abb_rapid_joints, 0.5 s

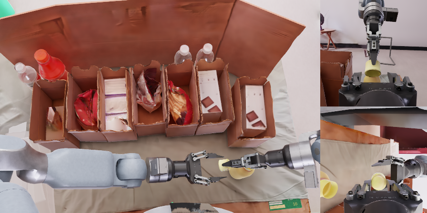R joints -143 -45 34 98 -50 3 51, 239 -157 228, -8 85 -53, -5 53 85, 35. L joints 15 -52 82 -95 -37 -23 -1, 234 -145 211, 9 -96 -26, -100 -9 0, 61. Camera 119 50 1172, 31 1 -95, 2 -100 0
T_ROB_R: MoveAbsJ [-143.2,-44.8,34.4,98.1,-50.0,3.4,50.6], vmax, fine, tool0;
T_ROB_R: g_MoveTo 34.6;
T_ROB_L: MoveAbsJ [15.5,-52.4,82.5,-95.4,-37.0,-22.6,-0.6], vmax, fine, tool0;
T_ROB_L: g_MoveTo 60.7;

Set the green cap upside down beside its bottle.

T_ROB_R: MoveAbsJ [-145.5,-44.7,35.6,96.2,-50.2,3.6,53.3], vmax, fine, tool0;
T_ROB_R: g_MoveTo 0.0;
T_ROB_L: MoveAbsJ [14.7,-51.7,82.2,-97.1,-37.3,-21.7,-0.8], vmax, fine, tool0;
T_ROB_L: g_MoveTo 59.5;
